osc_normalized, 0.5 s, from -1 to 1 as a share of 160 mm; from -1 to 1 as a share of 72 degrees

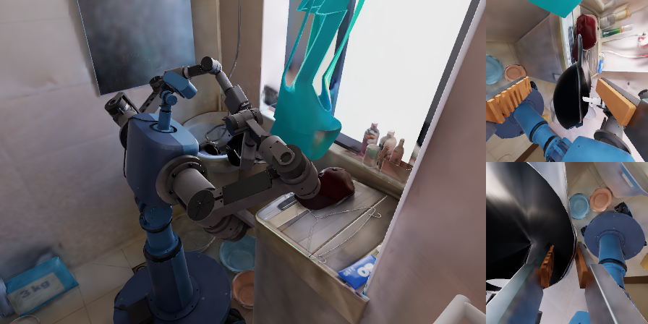R 290 -110 986, 18 42 -89, -61 -66 -44, 19. L 433 62 1055, 5 -77 -63, -14 -63 76, 68. Camera -282 -866 1640, 49 66 -56, 80 -60 0

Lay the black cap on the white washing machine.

[0.322, -0.725, 0.119, -0.071, -0.034, 0.000, 1.00, -0.037, 0.768, -0.252, 0.058, 0.069, 0.121, -0.99]
